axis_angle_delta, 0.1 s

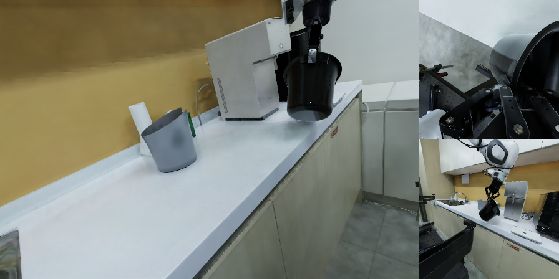R 447 -232 600, 1 42 -91, 39 -84 -39, 12. Camera 190 458 656, 72 -61 -31, -69 -68 -25

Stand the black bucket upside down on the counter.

position: 1.8 0.6 0.7; rotation: 0.69 0.16 -0.70 14.2; gripper: 0.0
